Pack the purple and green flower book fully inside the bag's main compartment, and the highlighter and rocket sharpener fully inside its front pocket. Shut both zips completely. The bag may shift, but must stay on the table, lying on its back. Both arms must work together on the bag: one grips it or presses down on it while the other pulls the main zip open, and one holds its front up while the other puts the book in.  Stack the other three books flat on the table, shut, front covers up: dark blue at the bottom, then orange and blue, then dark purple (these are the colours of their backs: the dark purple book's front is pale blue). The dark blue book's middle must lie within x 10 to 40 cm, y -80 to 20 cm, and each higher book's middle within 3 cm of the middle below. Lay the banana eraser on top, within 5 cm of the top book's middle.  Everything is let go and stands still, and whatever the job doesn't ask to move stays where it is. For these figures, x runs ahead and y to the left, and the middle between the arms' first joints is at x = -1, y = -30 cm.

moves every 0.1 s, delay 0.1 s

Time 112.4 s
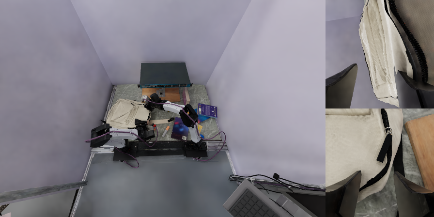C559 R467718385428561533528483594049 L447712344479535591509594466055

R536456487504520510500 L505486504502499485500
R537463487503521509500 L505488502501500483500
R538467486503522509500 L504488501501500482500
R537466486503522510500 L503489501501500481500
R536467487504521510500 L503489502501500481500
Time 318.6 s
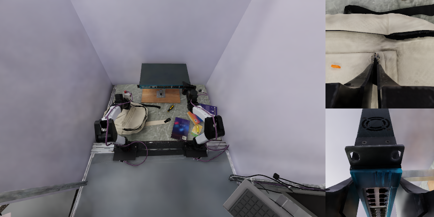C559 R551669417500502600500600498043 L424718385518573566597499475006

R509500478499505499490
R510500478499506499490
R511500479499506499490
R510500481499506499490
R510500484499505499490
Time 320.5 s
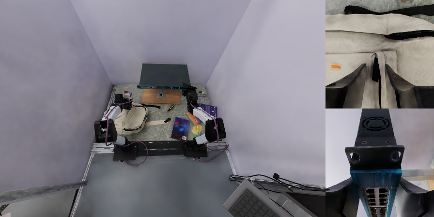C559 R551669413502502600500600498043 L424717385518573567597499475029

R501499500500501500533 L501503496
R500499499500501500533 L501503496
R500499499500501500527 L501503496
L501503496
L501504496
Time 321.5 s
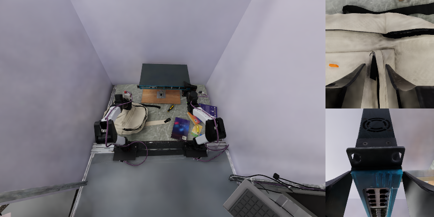C559 R551669414503502600500600498075 L424717384519573566597498474029

R500500484 L501465488501498498540
R500500469 L506461491502498495540
R500501461 L508463492502497493540
R503509453497499497460 L516468493502495488517
R505518454493499495460 L523475494502492484512
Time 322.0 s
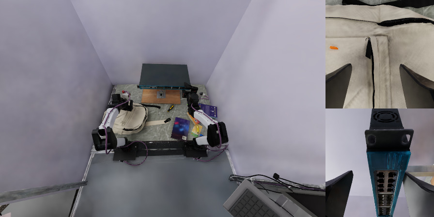C559 R551666406503500600500600500069 L425707377521572566597495475077

R505518461493499495460 L524482496501492483500
R506521466489498490483 L529485496501491480500
R506541475481498485488 L535490494501490477500
R507561482474497480500 L540493492501489475500
R508567484471497478500 L542489495503488473500
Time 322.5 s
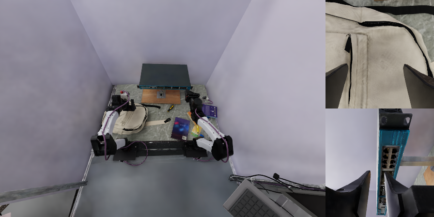C559 R553665393502503600507600497021 L434703373528567568596477484083

R509564483471496477500 L541485499505487473500
R509559482472496477500 L540483501505487472500
R510551481474495478500 L539483501505486472500
R510544481476495478500 L538482502505486472500
R511543481476495479500 L526483507505488479500
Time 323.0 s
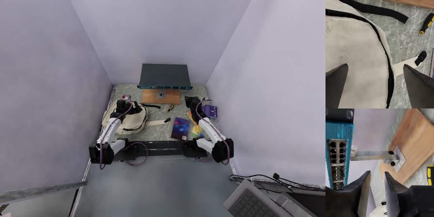C559 R556683388503532595532590469021 L449702367539557572586450493083

R511543481476494479500 L513483512504490486500
R511545482475493479500 L502485515504491492500
R512548484475493479500 L499488514504493496500
R511549485474491479479 L498490512504494497500
R511548485475489479479 L499491511504495498500
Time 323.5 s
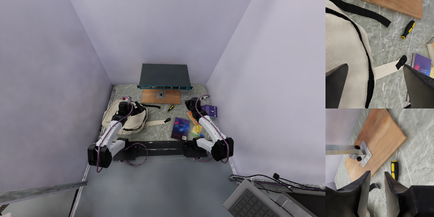C559 R559693384507551586554570453016 L455700367542551575579438498083

R510545487476488480488 L499493509503497499500
R509544487477486481500 L500496506
R508542488477485482500 L499498504
R508541489477484483500 L500498502
R508539490478483484500 L500498501
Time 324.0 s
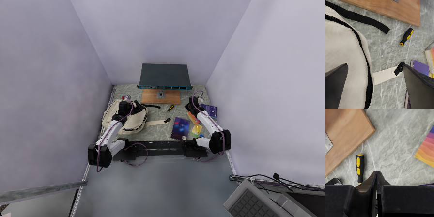C559 R561707382510569572574543449000 L454699369540548578578437499083

R508539490478483485500 L501497500
R508539490478482485500 L501497500
R507538490478482485500 L501497500
R507540490478482485500 L500497501
R508542489478483485500 L500497501
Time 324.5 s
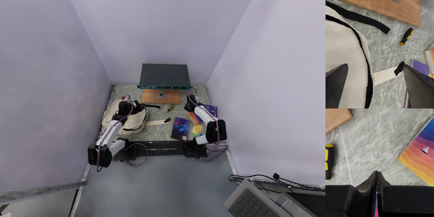C559 R563719382511581557589517458000 L454699369540548578578437499083

R507546488482486489500 L500497501
R506548488485490492500 L501498500
R508546490490494495500
R509547491494497497500
R518538492495499499500
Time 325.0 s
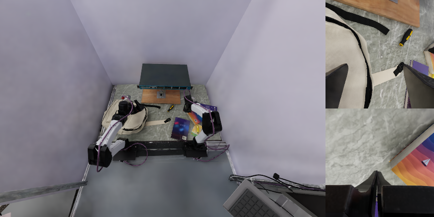C559 R564732382514587546596501471000 L454698369540548578578437499083

R526526497496500500500
R531514502497500500500
R531511502496499500500
R533512500495499499500
R537512501495500498500
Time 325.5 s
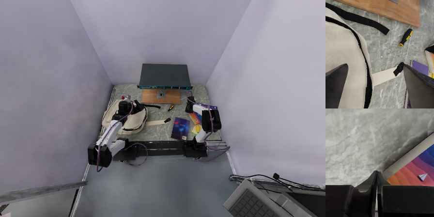C559 R571737385512588547596502471000 L454698369540548578578437499084

R539511501495500497500
R539511500494500497500
R529511497494500497500
R519511493494500497500
R499503485494500498540
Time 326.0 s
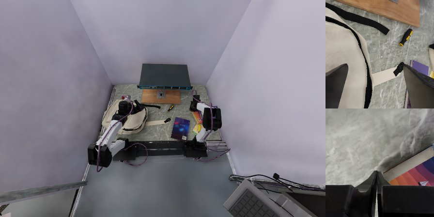C559 R582738389512587547596502471000 L454698369540548578578437499084

R485494479494500498540
R480490476494501498540
R483478470495503498533
R485468470496504499529
R486461468497505500517
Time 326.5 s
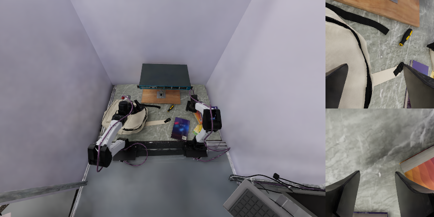C559 R576734386512588546597500475061 L454698369540548578578437499084

R492472473496505500500
R488482466495505500500
R484492458494504500500
R478495450494504500500
R485499457495504500500
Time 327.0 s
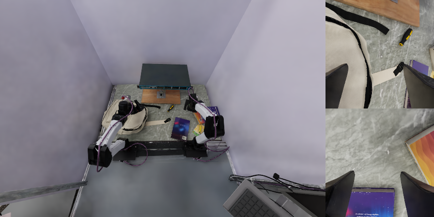C559 R569722380512587548597500475070 L454698369540548578578437499084

R489506453494505499500
R489512451493506499500
R484515444492505498500
R489512453493504499500
R491510455495506498500
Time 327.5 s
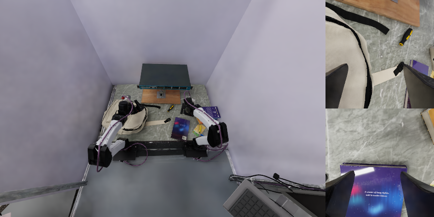C559 R559719367510586549597501478070 L454698369540548578578437499084

R492512454495507498500
R487513446494506497500
R493512455494505497500
R497512457494507496500
R497513455495508495500
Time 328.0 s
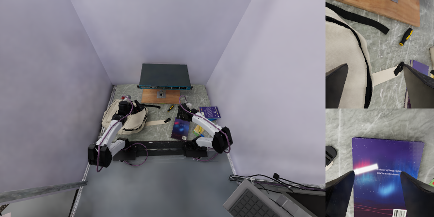C559 R550718355508586550598503479070 L454698369540548578578437499084

R492514448495507495500
R499513457495506495500
R505513459496509495500
R507514458496509494500
R502514450497508493500
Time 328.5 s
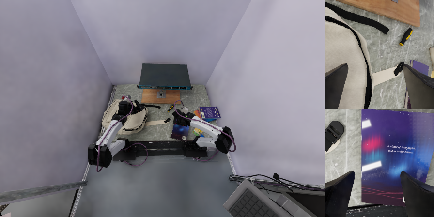C559 R541719343507586550598504480070 L454698369540548578578437499084

R507513459497507493500
R515514461497509492500
R519516461498510492500
R518517456498508491500
R520517463498507491500
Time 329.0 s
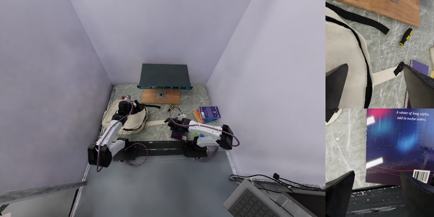C559 R535720328504587549598506481070 L454698369540548578578437499084

R524516471499509490500
R527517477500510489500
R526517477500508489500
R527516480501507489500
R528514486501507489500
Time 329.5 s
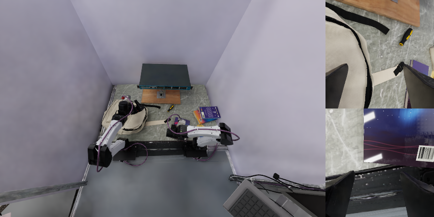C559 R533722316504588547598507479070 L454698369540548578578437499084

R527513489501506489500
R528513492501506488500
R528512492501505488500
R528512492501504488500
R528512491501504488500
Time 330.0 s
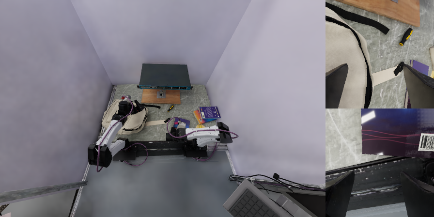C559 R532723312504588547597508477070 L454698369540548578578437499084

R528511494501504488500
R529511498501504488500
R529510501501504488500
R529509501501504488500
R529509501501503488500
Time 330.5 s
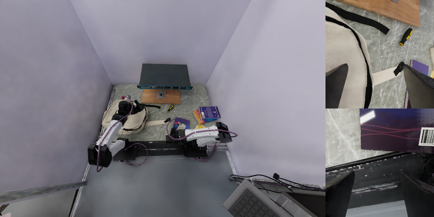C559 R532724310504588548597508476070 L454698369540548578578437499084

R529509501501503488500
R526508501501502489500
R519505501501501492500
R511501501501501495500
R505500501
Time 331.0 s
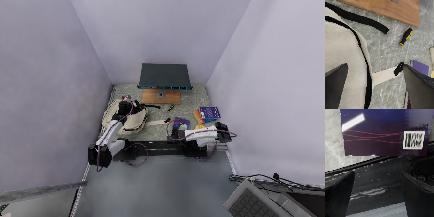C559 R538726310513587548596500473070 L454698369540548578578437499084

hold
hold
hold
R498499501
hold
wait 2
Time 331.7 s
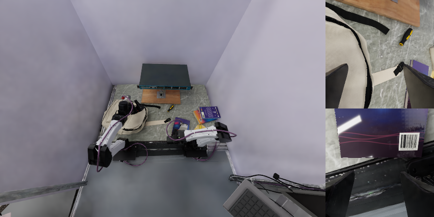C559 R539726310515586548596498473070 L454698369540548578578437499084

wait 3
R499509499
R500518499
R501527498
R501531499
R497531498
R495531498500500504500
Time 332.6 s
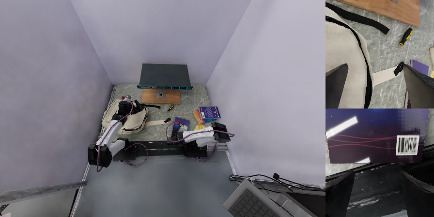C559 R542733310518586549596495474070 L454698369540548578578437499084

R493522499500500504500
R493513499500501505500
R492505500500501505500
R495503500500501503500
R502502511
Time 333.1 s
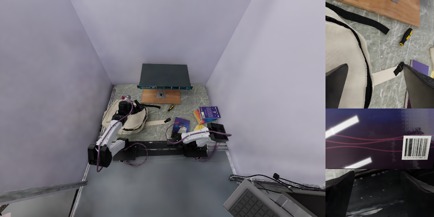C559 R541739309516586549597497474070 L454698369540548578578437499084

R507502521501499501500
R512501530502498500500
R512499535503496501500
R512498536504494499500
R512499538505493498500
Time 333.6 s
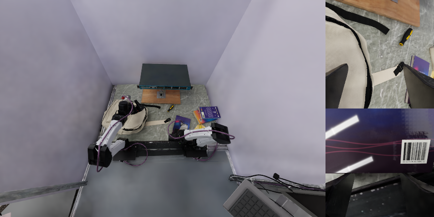C559 R544740317516586548596499471070 L454698369540548578578437499084

R512499538506491498500
R512498539506491498500
R511497538506490499500
R510497538506489498500
R509497537507487499500
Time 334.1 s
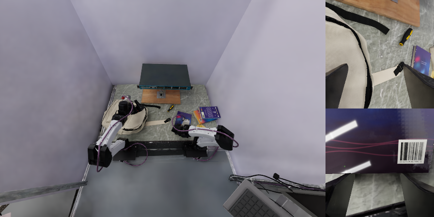C559 R550740329516585550596497474070 L454698369540548578578437499084

R509497536507486499500
R508497534506486500500
R505497530505486500500
R501498526504487501500
R496498519504488502500
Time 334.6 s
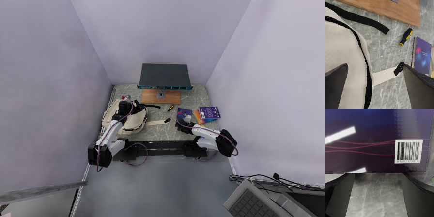C559 R556740340514582555598495482070 L454698369540548578578437499084

R495498517504490503500
R495498515503491503500
R497499515503492504500
R497499515503493504500
R496499515504493504500
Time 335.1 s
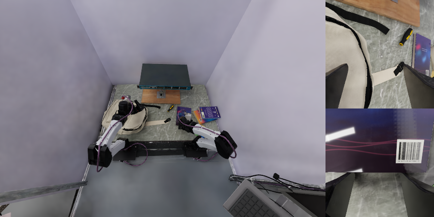C559 R558740344511581557599495488070 L454698369540548578578437499084

R496499514504493503500
R496499513503493503500
R495499510503494503500
R494499508502495503500
R493499507502496503500
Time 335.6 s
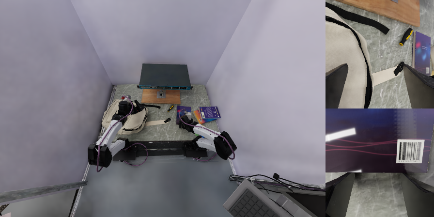C559 R559740347509581558600495492070 L454698369540548578578437499084

R494499506502496504500
R494499506502497504500
R494499506502497504500
R494499504502498503500
R495499503502499502500
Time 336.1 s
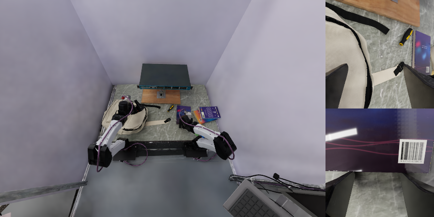C559 R558740347506581559600497494070 L454698369540548578578437499084

R496498502
R497498502
R498499502
R498498502
R499498502
R499499501
R499499501
R499498501
R499498501
R499499501
R499499501
R499499501
R499499501
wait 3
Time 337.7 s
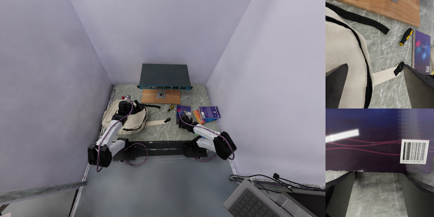C559 R557740348505580560600498495070 L454698369540548578578437499084

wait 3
R500499508500498500500
R501499516500496500500
R501499523500495500500
R500498527500493500500
R498498520499493499500
R497499512499493499500
R497499505499494499500
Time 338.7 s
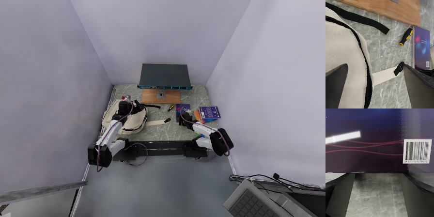C559 R558740355503579561600499497070 L454698369540548578578437499084

R499499503499496499500
R499486496499497500500
R500473490498498501500
R500470491498503507500 L514502496498499495500
R502473492497508512500 L529505492497497491500
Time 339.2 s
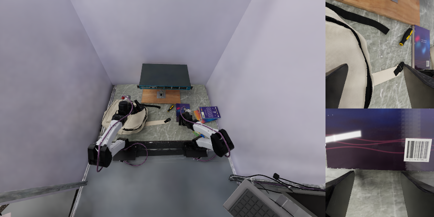C559 R557737355500579562600500500070 L454698369540548578578437499084

R504489490494508511500 L529505492496497490500
R506499489491510512500 L531504494496494488500
R503499492492510515500 L530501498496491486500
R501496495494509514500 L525500501497491487500
R499494496496510516500 L531503498496492486500
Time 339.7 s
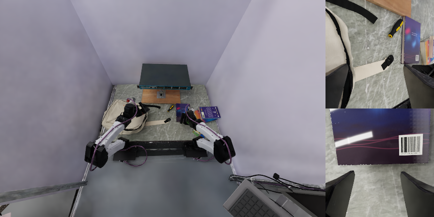C559 R558732354495580560598514489070 L468701364546548574571430501084

R497493496496510518500 L531503501496490485500
R498494496496509516500 L526504502496490487500
R499495496495510517500 L531503500496491486500
R498497495495511518500 L531501501496490485500
R498498495495509516500 L526500503497490487500
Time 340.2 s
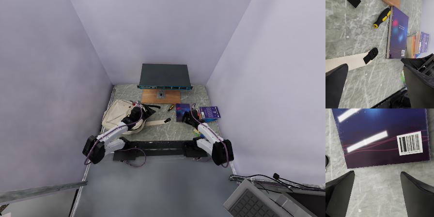C559 R559730356489579561592531477070 L481704360551546573561421508084

R498497495495510517500 L531502500496491486500
R497498494495510518500 L532502501496490484500
R497499494495509516500 L526501503497490486500
R498499494495510517500 L530502500496491485500
R497500493495510519500 L532499501496490484500
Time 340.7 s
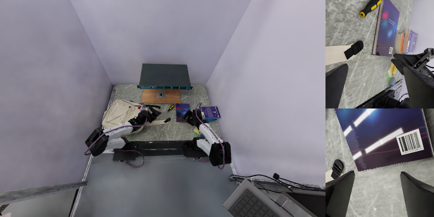C559 R559727357483577561581546464070 L494707356554544572550415515084

R498502493495509517500 L527498503497490485500
R497501494495509518500 L532499500497491485500
R495498495496510519500 L534495501497490483500
R496498496497508517500 L529494503498490484500
R496498496496509518500 L534493502497491483500
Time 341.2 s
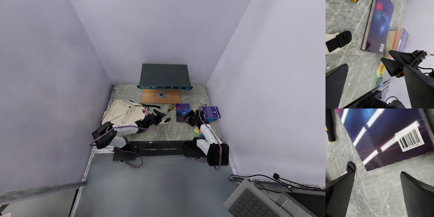C559 R560727357477575562566558453070 L506711353555543572538411523084

R496498497496510520500 L538487504498490481500
R496499496497509517500 L534484506499491482500
R496500496497508517500 L535485504499492482500
R495500496497507516500 L531483505499491483500
R497499497497508516500 L531484505499491483500
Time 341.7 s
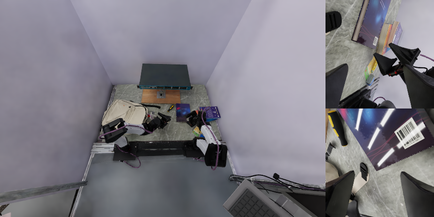C559 R561726357472572563549567444070 L518714349558539572526408530084

R496500497497506514500 L527485505499492485500
R495506496497504511500 L518486506500494488500
R495510496498503509500 L510485509500494491500
R496513495498502507500 L506485509501495493500
R497514495497502507500 L505487509501495495500
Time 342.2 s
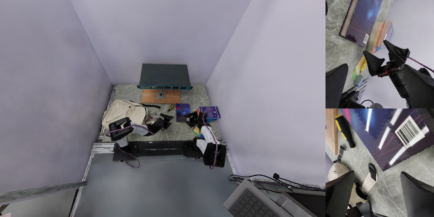C559 R560726358469569565537572441070 L524714349558535573516407532084

R498512497498501506500 L505488508501496495500
R498512497498501505500 L505489508501496496500
R497512497498501505500 L505491506501497496500
R497510496498500505500 L502496504
R497506496499500504500
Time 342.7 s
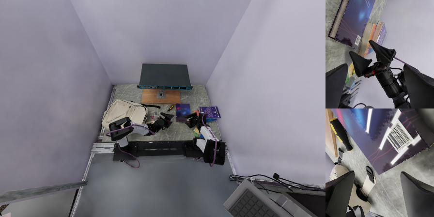C559 R561730358469569565533572439070 L525710351557532575510406532084

R497504496499500504500
R497503495498500503500
R497503495498500503500
R497504494497500503500
R497504494498500503500
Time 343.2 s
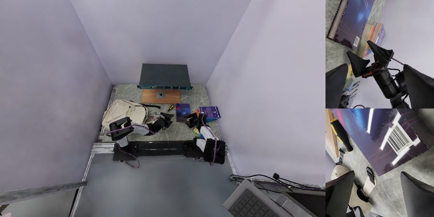C559 R561731358468568566532573440070 L525710351557531576509406532084

R498503495498500502500
R499501497
hold
hold
hold
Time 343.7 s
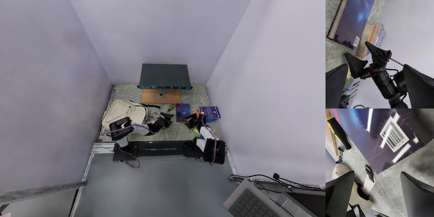C559 R560732357467569565531573439070 L525710351557531576509406532084

hold
hold
hold
hold
hold
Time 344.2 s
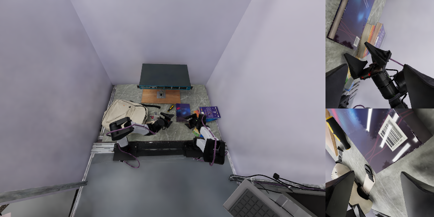C559 R560732356466569564530572438070 L525710351557531576510406532084

R500499502
R500499502
R500499502
R500499502
R500499502
R501499502
R501499502
R501499502
R500499502
R502506505
R503514509
R503514515
R502511519
R501504515
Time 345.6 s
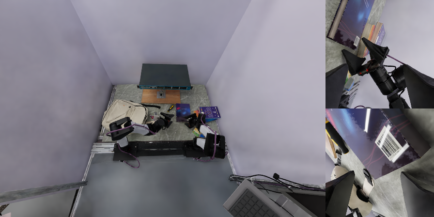C559 R560735359466570563530572437070 L526710351557532576510406532084

R503500511503500499500
R504493512506500498500
R505485518510500497500
R505478524513501496500
R506471530517501496500
R507471530517501496500
R507472530517501496500
R507468530517501496500 L511510500499499498500
R506464530518501496500 L523520501498499494500
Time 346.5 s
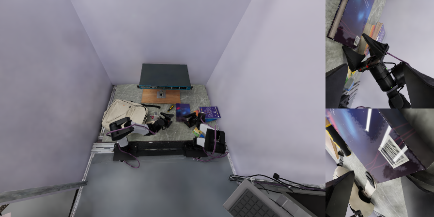C559 R560736361465569563529572437070 L526711351557532576510406532084

R506461530518501496500 L532526502497498491500
R506456530519500497500 L535521508498497489500
R504452529519499498500 L534507512500496487500
R503454529519499498500 L526493514501495487500
R502452528519498498500 L517486511501495489500
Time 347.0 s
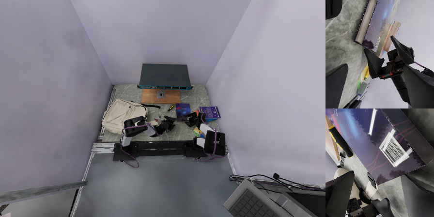C559 R561734362467569564529572437071 L535727351558535573511407536084

R502449528518498498500 L508482508501496491500
R502446528518499498500 L506482507501496493500
R502445527518499498500 L505485506501497494500
R502446527518499498500 L504486506501497494500
R503449527517499498500 L504486506500497494500
